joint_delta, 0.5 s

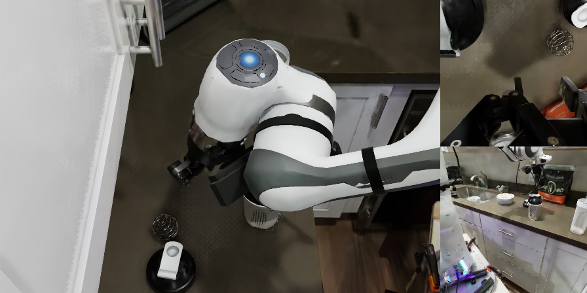R joints -6 4 8 -112 -10 131 40, 641 -5 181, 26 -11 -96, 52 85 4, 47. Camera 448 437 906, 19 -56 -80, -95 -32 0

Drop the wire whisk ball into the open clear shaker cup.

R577618506527321566738541
